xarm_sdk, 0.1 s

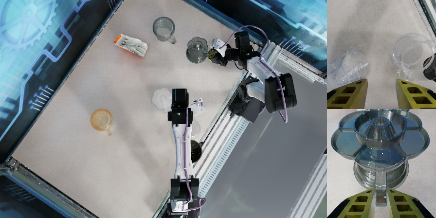R 245 -373 59, 76 22 -61, 23 -97 -6, 13. L 205 -47 150, -2 -21 -98, -84 53 -10, 37. Camera 191 149 1394, 7 -14 -99, -84 -54 1
right.set_servo_cartesian([245.4, -372.7, 59.1, -174.4, -52.3, 9.1])
right.set_gripper_position(117)
left.set_servo_cartesian([204.6, -47.3, 149.9, -174.4, -11.2, -123.5])
left.set_gripper_position(338)

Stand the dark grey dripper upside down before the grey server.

right.set_servo_cartesian([249.4, -375.1, 43.2, -179.3, -55.6, 14.0])
right.set_gripper_position(0)
left.set_servo_cartesian([186.8, -34.3, 141.9, -184.7, -11.7, -118.8])
left.set_gripper_position(344)
